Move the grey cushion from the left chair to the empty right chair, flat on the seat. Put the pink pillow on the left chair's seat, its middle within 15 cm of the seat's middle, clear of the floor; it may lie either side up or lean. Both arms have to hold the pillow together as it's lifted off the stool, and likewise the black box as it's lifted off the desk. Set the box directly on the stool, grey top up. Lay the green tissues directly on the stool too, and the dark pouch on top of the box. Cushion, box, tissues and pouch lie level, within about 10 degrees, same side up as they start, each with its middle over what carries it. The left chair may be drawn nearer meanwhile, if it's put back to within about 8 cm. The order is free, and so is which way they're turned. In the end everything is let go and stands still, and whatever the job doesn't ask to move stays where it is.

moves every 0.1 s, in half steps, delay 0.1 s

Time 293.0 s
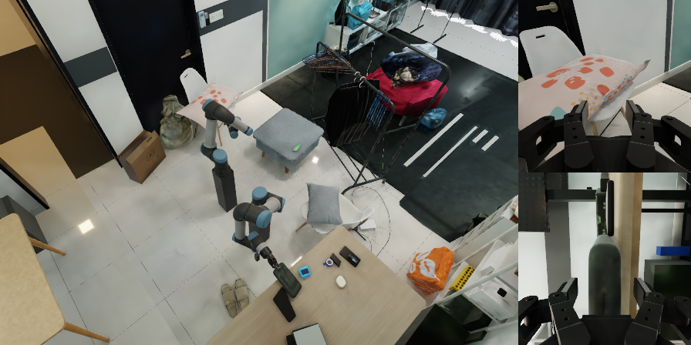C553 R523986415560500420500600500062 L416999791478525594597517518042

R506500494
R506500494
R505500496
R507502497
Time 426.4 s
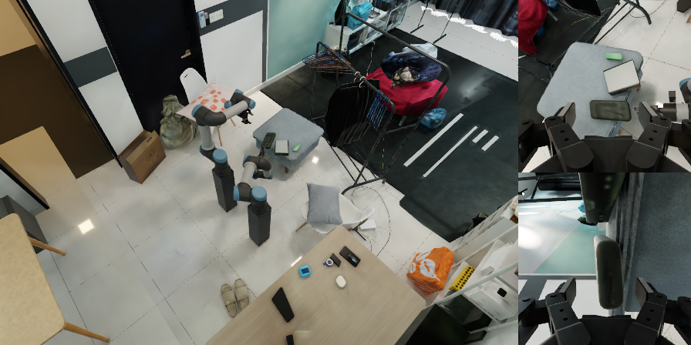C553 R504999761537500593500600500065 L474962748566572520479544412070

R514502523
R513502520
R513502520
R513502517
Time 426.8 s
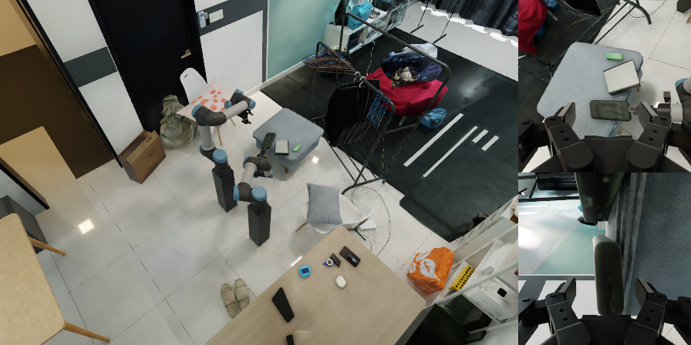C553 R505999765537500593500600500065 L474962748566572520479544412070

R512500515
R510500514
R510500514
R510500514
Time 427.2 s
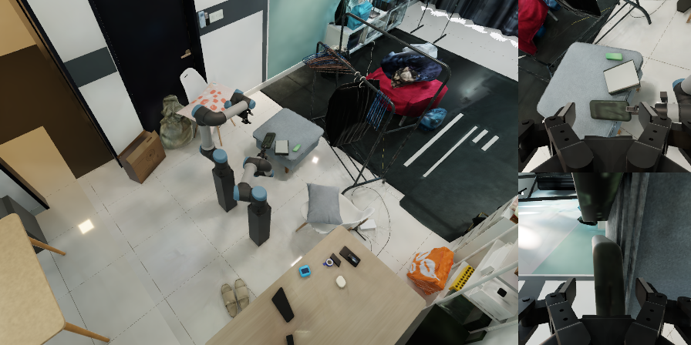C553 R506999769537500593500600500065 L474962748566572520479544412070

R509500508
R507500507
R508500505
R509500508
